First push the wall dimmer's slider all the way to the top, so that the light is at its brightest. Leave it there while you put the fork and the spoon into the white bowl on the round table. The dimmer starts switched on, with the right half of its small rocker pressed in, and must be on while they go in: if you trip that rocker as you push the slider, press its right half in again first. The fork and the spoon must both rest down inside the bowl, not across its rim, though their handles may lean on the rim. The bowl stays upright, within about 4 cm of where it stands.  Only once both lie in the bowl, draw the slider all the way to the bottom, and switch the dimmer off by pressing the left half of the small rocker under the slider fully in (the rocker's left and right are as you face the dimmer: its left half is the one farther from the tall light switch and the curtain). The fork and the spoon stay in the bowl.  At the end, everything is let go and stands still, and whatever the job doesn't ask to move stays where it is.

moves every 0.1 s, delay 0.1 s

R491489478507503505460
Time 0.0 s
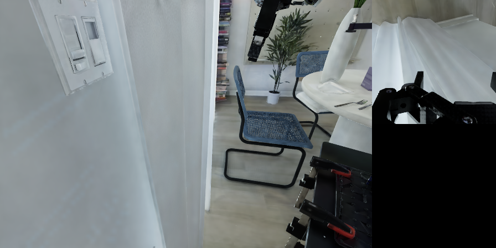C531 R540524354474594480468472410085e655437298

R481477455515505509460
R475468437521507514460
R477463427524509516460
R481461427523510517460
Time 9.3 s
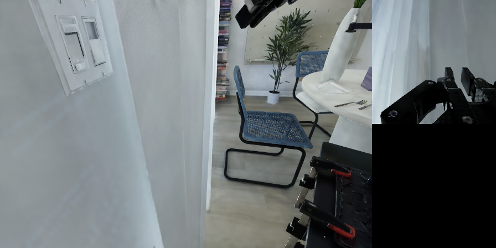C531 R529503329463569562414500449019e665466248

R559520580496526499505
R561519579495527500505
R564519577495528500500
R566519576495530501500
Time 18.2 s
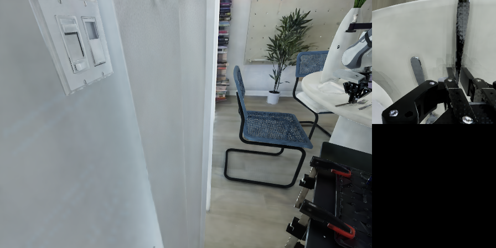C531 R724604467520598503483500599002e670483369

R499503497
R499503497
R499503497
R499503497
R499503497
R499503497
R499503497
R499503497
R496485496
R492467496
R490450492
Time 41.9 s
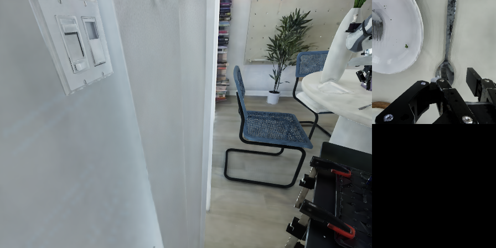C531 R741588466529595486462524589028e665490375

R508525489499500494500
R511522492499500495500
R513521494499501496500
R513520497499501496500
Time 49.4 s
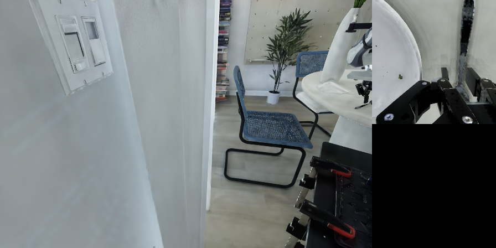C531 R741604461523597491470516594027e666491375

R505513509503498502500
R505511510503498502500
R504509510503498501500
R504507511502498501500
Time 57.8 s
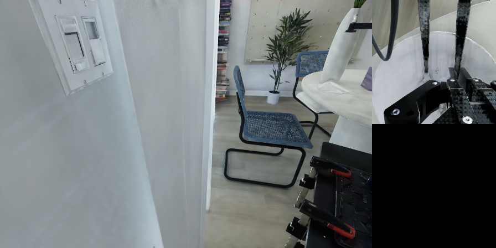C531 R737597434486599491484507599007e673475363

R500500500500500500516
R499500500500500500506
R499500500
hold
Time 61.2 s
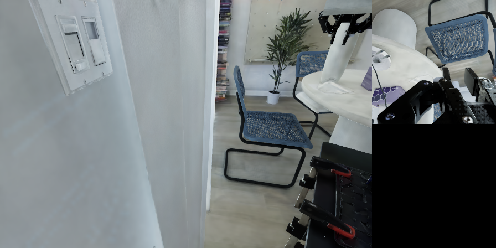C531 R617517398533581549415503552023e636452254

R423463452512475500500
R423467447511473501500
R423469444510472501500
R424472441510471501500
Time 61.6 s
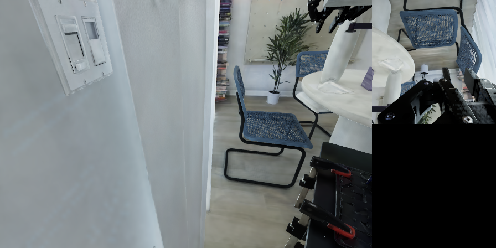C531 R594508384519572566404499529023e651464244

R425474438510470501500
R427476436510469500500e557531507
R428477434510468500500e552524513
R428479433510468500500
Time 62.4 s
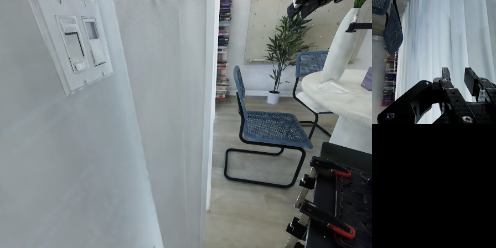C531 R554498348476554580404500471023e679477249

R424480422500473500493
R422482418498474499490
R421484415496474498495
R421486412495474498492
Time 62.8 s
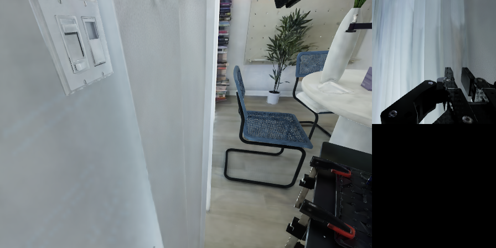C531 R537494327457550575413501450011e680473254

R421487410495473497500
R420489411495472497492
R419490412494471497495
R416496430494476497495
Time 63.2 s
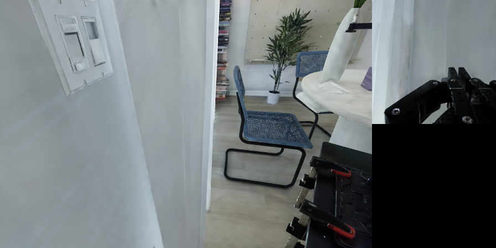C531 R518492304441550563428503431002e674464256

R412500449494481498500
R412506480495488498500
R412510505496492498500
R418509521496494499500
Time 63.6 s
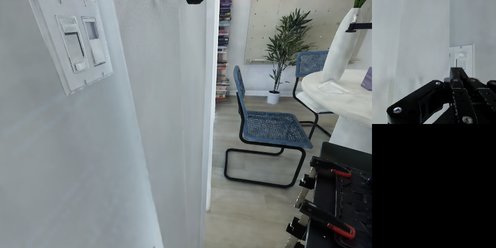C531 R499496296435553555437503422000e658455257

R424506526495495500500
R430503527495496501500e425477515
R434500526495496502500e430482518
R448493514496496502500
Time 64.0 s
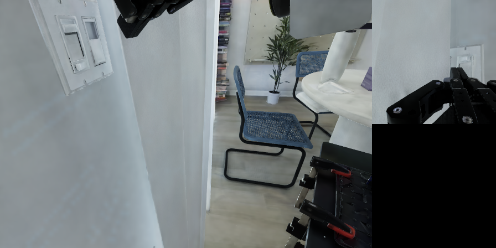C531 R483503309436555554437503422000e639449257

R462487503497495503500
R474482493498495503500
R480481488498495503500
R482481488499496503500
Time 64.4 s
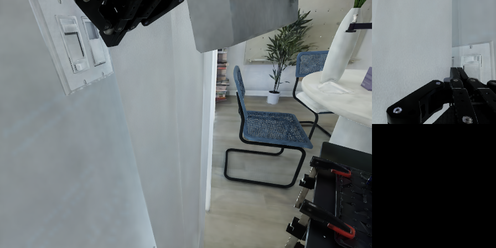C531 R478504312436556553438503422000e630447259

R483481490499496503500
R486484493499497502500
R490490498498498502500
R494497500
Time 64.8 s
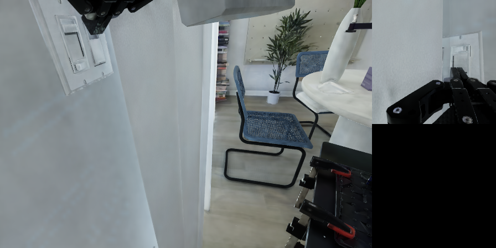C531 R474499309433554551440501420000e630447260

R497501501
R500502500
hold
hold
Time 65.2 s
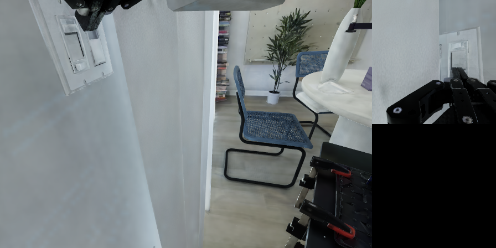C531 R473500310433555549441499420000e629446261

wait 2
R502499500
R502499500
R502499500
R502499500
hold
R499501503
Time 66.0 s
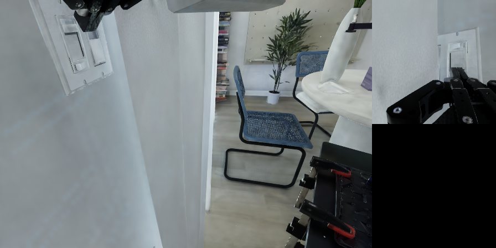C531 R473499309432555550441500420000e629446261

R497503505
R495504506
R492504506
R490503506
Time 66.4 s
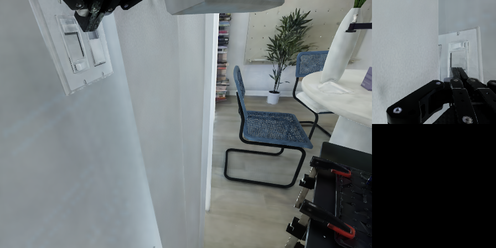C531 R473500310433555550440500420000e628446261

R488502504
R490500503
R491500501
R493499501
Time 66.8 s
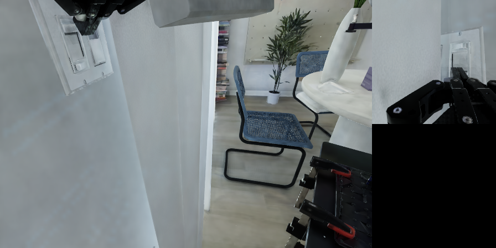C531 R471501311433554551440501420000e626447260

R494500500
R495500501
R495500501
R495500501
R496500500
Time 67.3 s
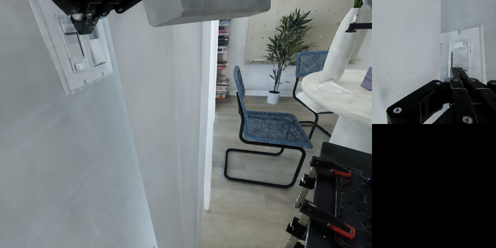C531 R471500311433554551440500420000e625447260

R498501499
R499501499
hold
hold
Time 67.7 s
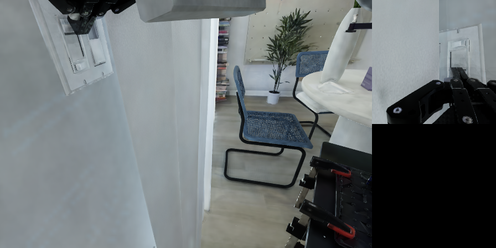C531 R470501311433555550440499420000e625446261

hold
hold
R499500500
R497499501
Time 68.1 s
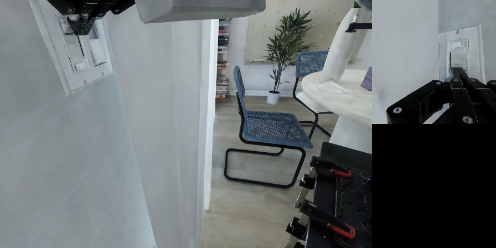C531 R470501311433555550440499420000e625446262

R497499501
R497499502
R498500502
R499500501
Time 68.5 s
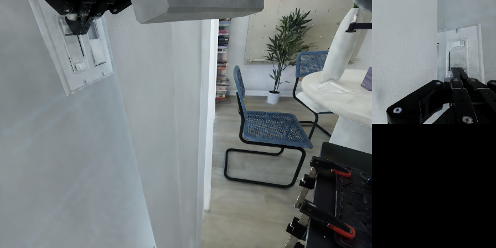C531 R469501311433555550440499420000e624446262

hold
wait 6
R501505501
R502509502
R502513502
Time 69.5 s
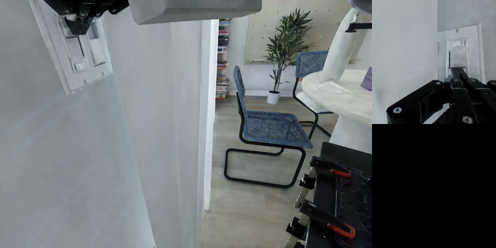C531 R469501311433555550440499420000e623446262

R502515502
R503515502
R503514502
R504513502
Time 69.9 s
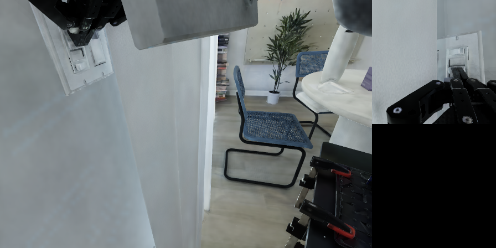C531 R469505311433555549440499420000e622447261

R504511502
R504510502
R504509502
R504509502
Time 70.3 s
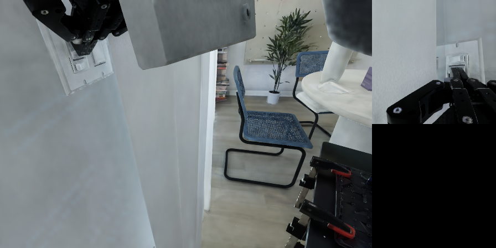C531 R469507311433555549440499420000e622447261

R504511502
R507512500
R510513498
R511516496
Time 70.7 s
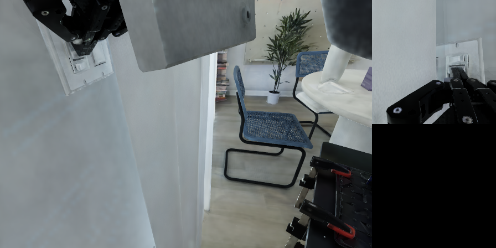C531 R469507311432555549441499420000e622447260

R512519495
R511518495
R510517497
R509516500
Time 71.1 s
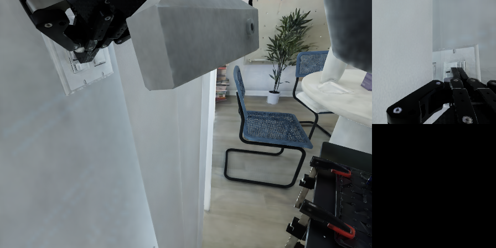C531 R470510309432555549441499419000e622448259

R507510502
R506505503
R504502504
R503501504
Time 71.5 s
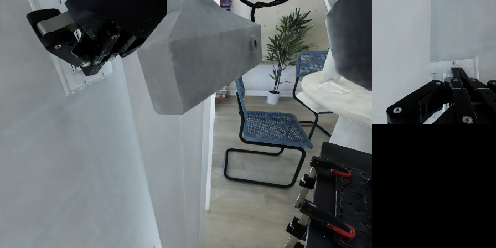C531 R470513309433556549441499419000e621448259

R502501504
R501500503
R499500503
R498499503
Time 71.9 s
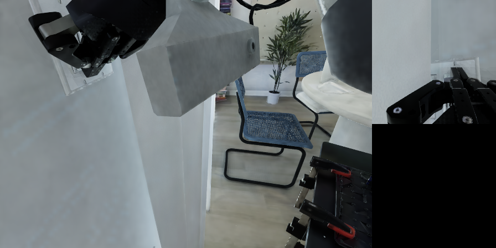C531 R470513309433556549441499419000e621449259

R498498502
R497497502
R498497501
R499496501
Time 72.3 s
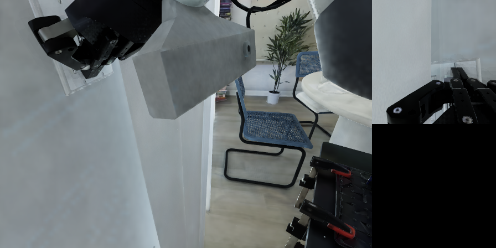C531 R469514310433556549441499420000e620449259

R499496501
R500496500
R500497500
R500497500
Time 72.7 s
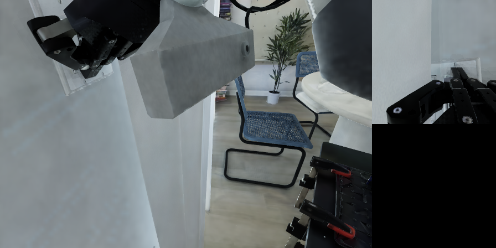C531 R469514310433556549441499420000e620449259

R500497500
R500497500
R500497501
R500498501
R500498502
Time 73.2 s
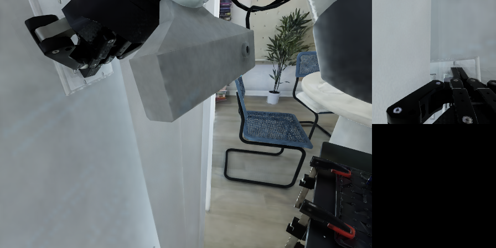C531 R469513309433555550440500420000e620450257

R500499502
hold
hold
hold
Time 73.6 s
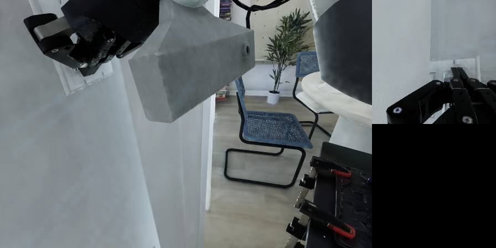C531 R469513309433554550440500420000e620450257

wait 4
R505501500
R509501498
R517498492
R525495487
R536486479
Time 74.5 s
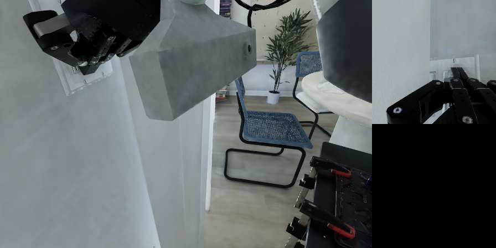C531 R470511308432554550440499420000e624450256

R544480474
R554473472501501497534
R560470471501501496534
R562470473501501495540
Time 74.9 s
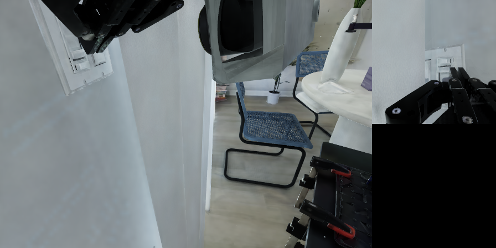C531 R480501299430552549441497419013e638450256

R562472474501501495540
R547486486501501495540
R533499496501501495540
R520511506501502494540
